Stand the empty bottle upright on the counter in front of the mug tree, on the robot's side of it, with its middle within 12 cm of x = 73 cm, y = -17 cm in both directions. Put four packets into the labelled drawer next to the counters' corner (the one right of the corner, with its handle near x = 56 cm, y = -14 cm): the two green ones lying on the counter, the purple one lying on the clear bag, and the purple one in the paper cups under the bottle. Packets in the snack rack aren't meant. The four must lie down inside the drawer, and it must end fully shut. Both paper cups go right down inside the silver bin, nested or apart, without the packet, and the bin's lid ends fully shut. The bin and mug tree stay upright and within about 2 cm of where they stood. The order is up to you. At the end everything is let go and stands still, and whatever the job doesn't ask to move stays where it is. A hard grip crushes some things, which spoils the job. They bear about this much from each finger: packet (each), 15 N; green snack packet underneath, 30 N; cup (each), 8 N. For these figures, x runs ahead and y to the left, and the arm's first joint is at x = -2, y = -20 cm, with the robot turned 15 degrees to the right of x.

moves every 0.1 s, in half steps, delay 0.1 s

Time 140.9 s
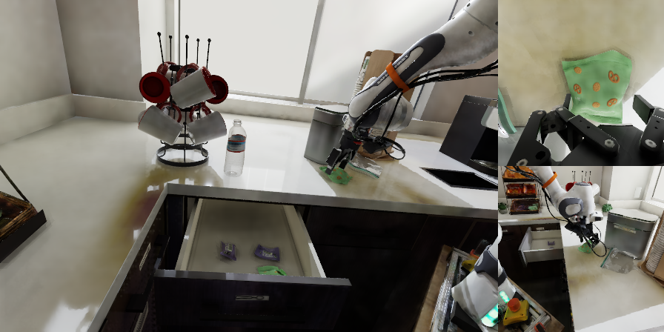C524 R589590449486598514424498435089e633452358

R503510515504496499500
R503510512
R504508509
R502506506
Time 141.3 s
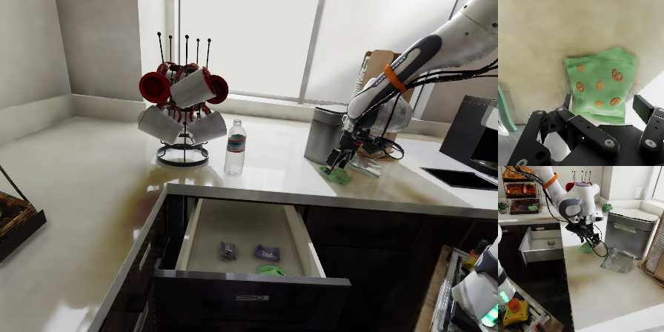C524 R590591450486598515425500434089e632453359

hold
hold
hold
R499496498
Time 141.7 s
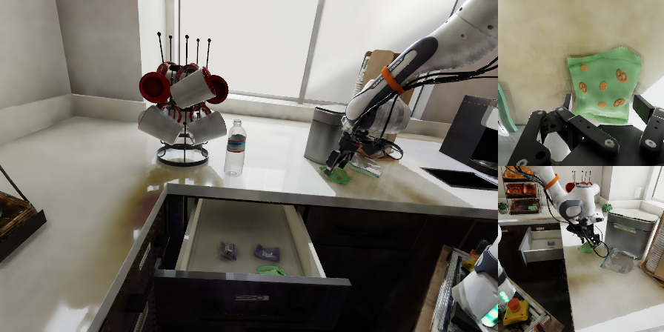C524 R590591451487598515425500434089e631453359

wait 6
R501500497
R501502497
R501502497500500500480
R501502497500500500480
R501502497500500500482
R501502497500500500491
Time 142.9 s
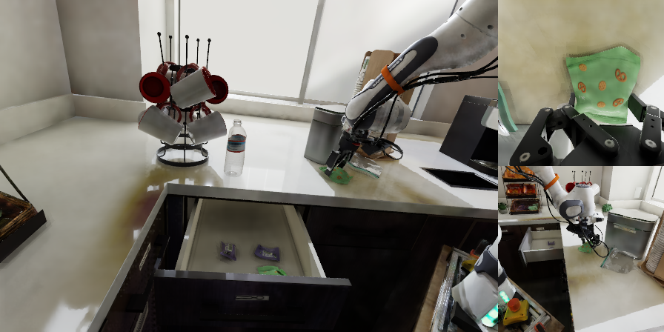C524 R589591451486598516425500434070e631453359

R502504496
R502506496
R502488496
R502472496
R502442496
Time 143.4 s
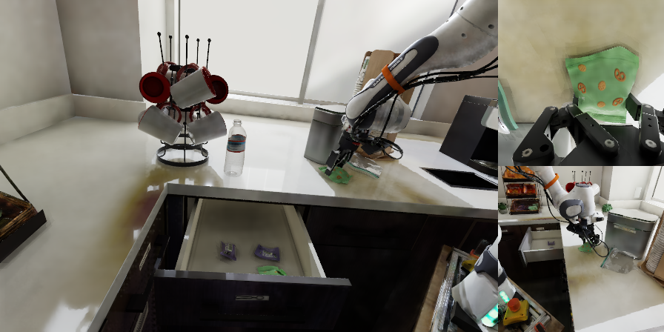C524 R589590451486598516425500434069e633453358

R503418493
R502402492
R502396492
R502420492
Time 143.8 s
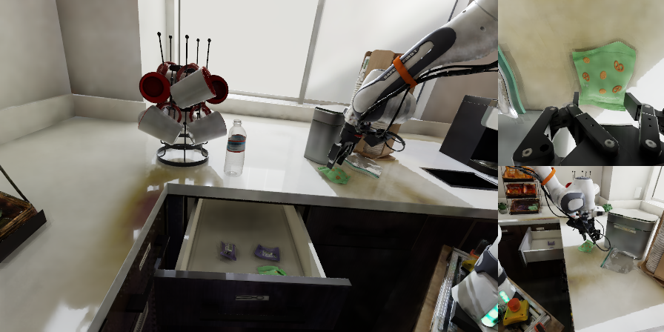C524 R589580451486598516426501433068e639451355

R505450494
R508476494
R509492496498504497500
R511496498498504494500
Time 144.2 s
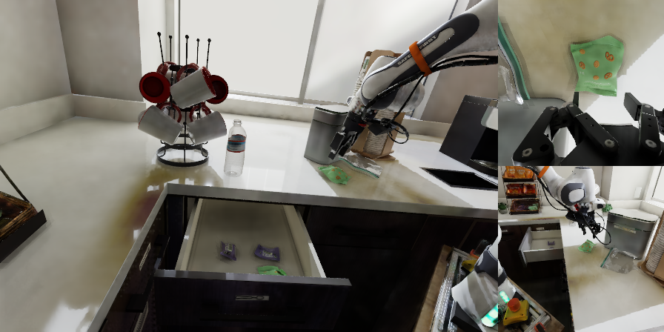C524 R588574451484597516426499433068e645450352

R511496498498504494500
R509496499
R504494499
R501492502
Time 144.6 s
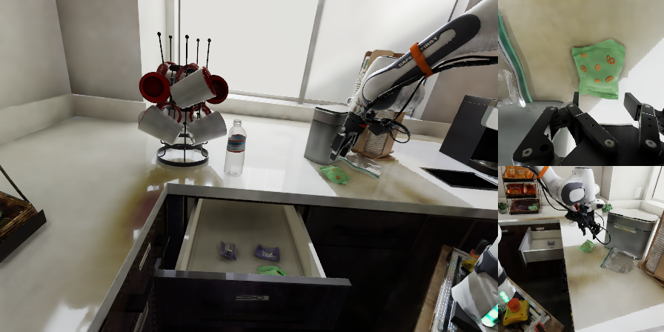C524 R590575450487598516425500434068e645450352

R498494501
R498496501
hold
hold
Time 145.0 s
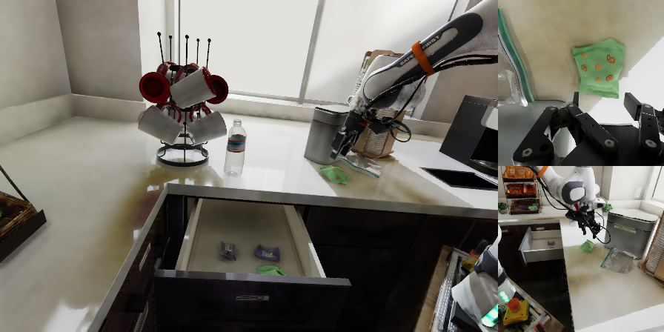C524 R590574451487598516425500434068e645450351

hold
hold
R498518494497496499521
R499534491495492496521
R497552492495490496518
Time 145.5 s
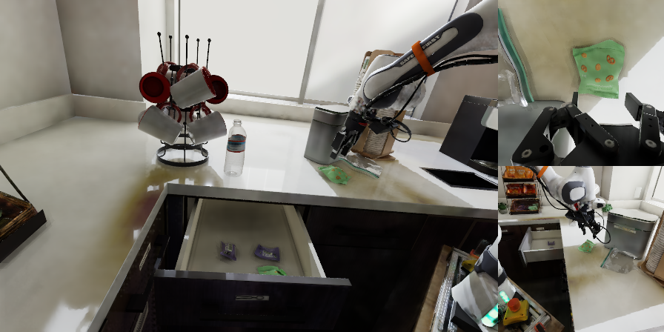C524 R590574450487598515425500434080e644450352

R495566496495490496509
R494572502496492498500
R492572510
R491564518
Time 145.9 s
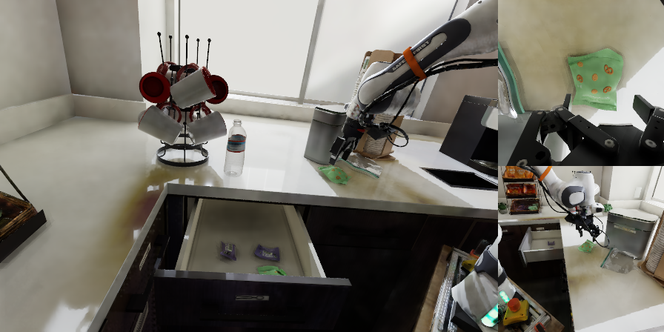C524 R590582448489599510427499432089e640451354

R490558521506496501500
R491552523506496501500
R490550521506496501500
R492538520506498501500
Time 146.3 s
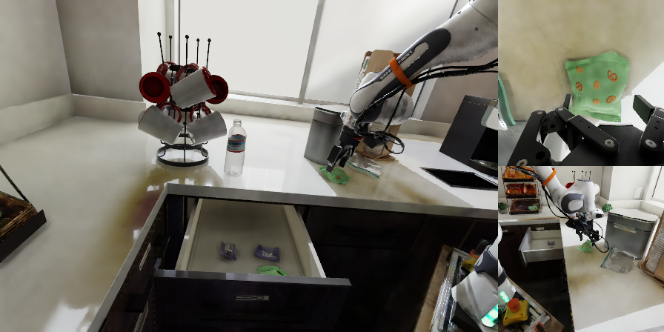C524 R589588448489599510427499432089e634452357

R495528521506498501500
R496518519506498501500
R497514517506496501500
R497512517506496501500
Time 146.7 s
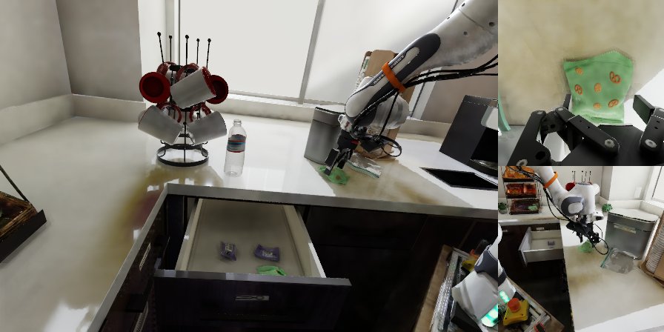C524 R588590449489599510427499432089e632453359

R499512516504496502500
R499512513
R501510509
R502506506
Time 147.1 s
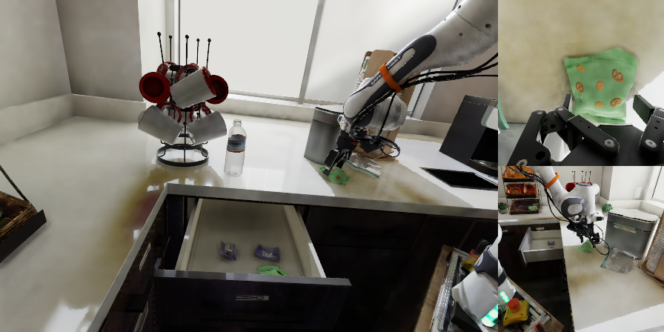C524 R588592450488599512428500431089e630454359

hold
hold
R500496500
R499496498
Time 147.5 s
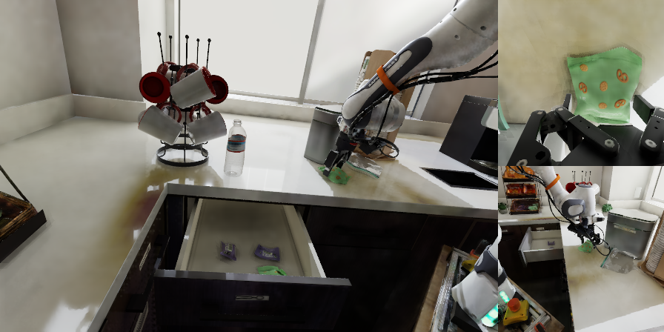C524 R588592451488599512428500431089e629454360

R501496497
R501498497
R501498497
R501498497
R499498496
R499498496
R499498496500500500473
R501496497500500500473
R501496497500500500476
R501498497500500500486
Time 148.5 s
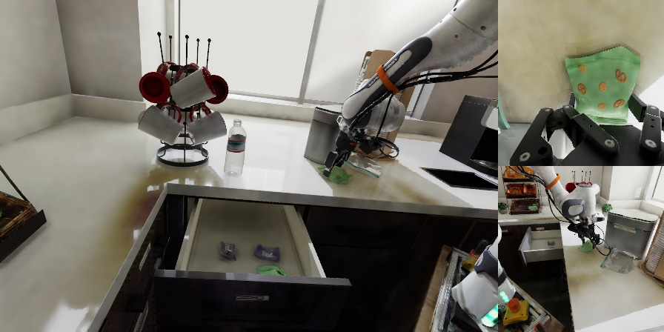C524 R588592451488598513428500431069e630454360

R502502496500500500494
R505506494
R505508494
R505508494
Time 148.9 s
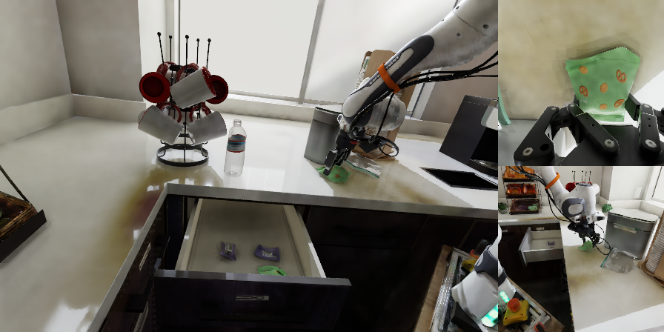C524 R588591451487598513428500431066e631453359

R505508494
R505508494
R505508494
R505508494
R505508494
R505508494
R505508494
R505508494
R505508494
R505508494
R504508495
R504488495
R504470495
R504440495
R504414495
R501396497
R496384498
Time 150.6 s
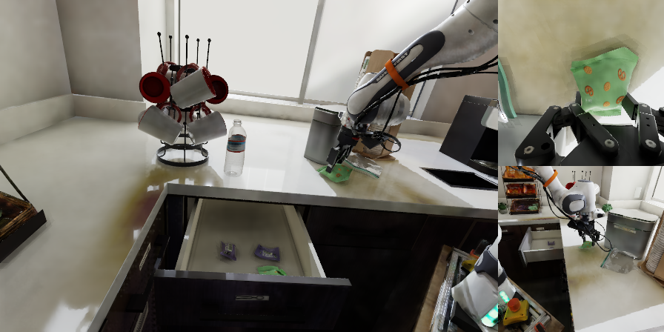C524 R589585451489599512429501429063e636452357

R494408499499506503500
R495434503499506503500
R497462507
R500500500500500500500
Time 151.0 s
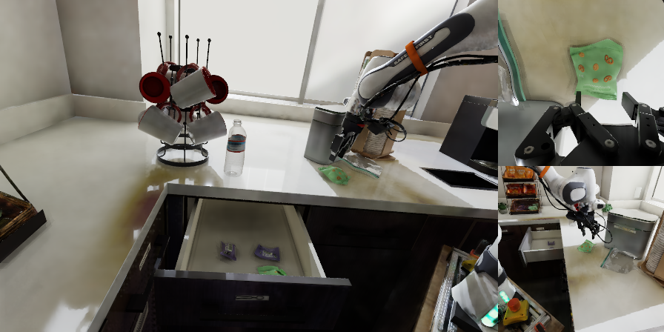C524 R588575449487598512429499429063e643450353

R500500500
hold
R496492508
R495488513
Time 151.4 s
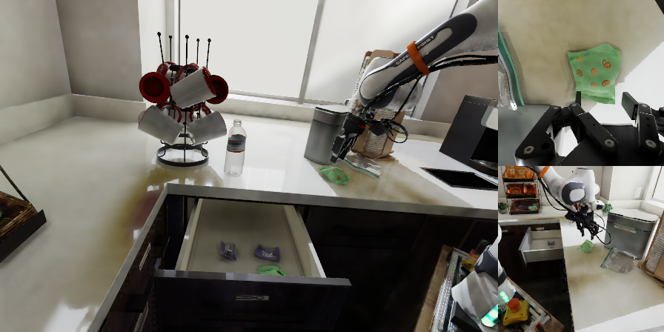C524 R589577448487599511429499429063e644450352

R493486514
R493486514
R492498517508498504526
R493510522512496507526
R493524522512494507524
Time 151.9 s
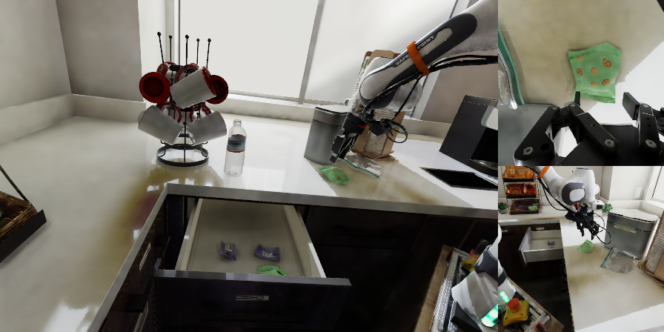C524 R588576449486598513430500429074e643450353

R492540517509494506515
R491548518506496505506
R489552520
R490554521
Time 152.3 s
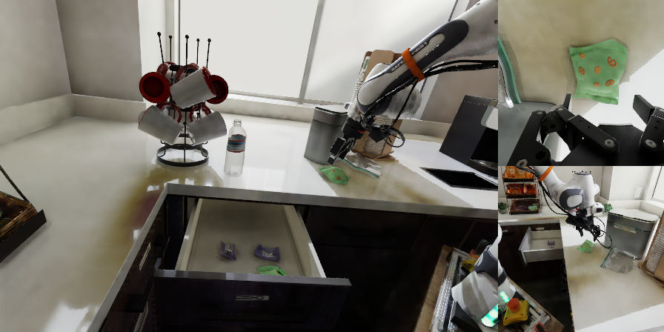C524 R588581450483597515432499427089e640451354

R489552522
R485544525
R480536528
R475528531
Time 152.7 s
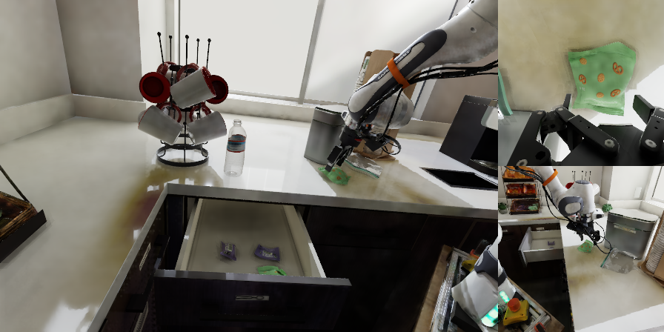C524 R587588450483597515432499427089e633452358

R475522534
R481514532
R488510528
R493506524
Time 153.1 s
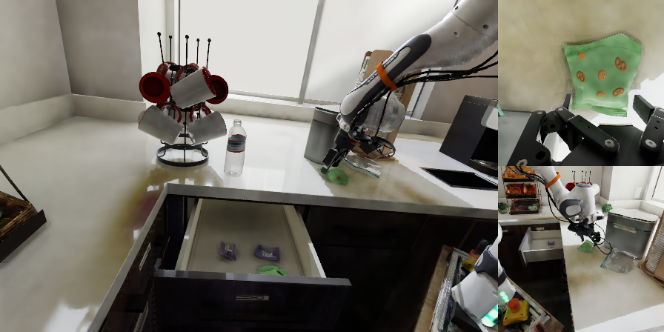C524 R585591452483597515432500427089e629454360

R495502521
R494500519
R494500516
R496502515
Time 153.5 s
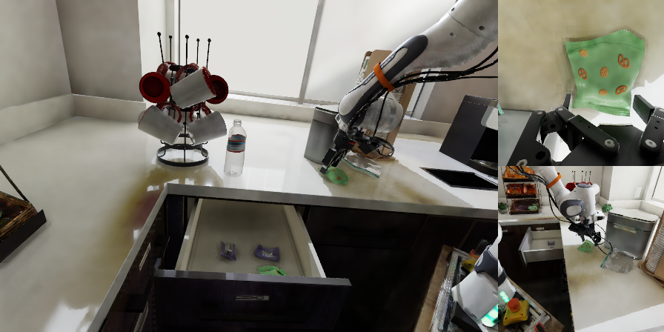C524 R584591453483597516432500427089e628454360

R498504511
R499504506
hold
hold
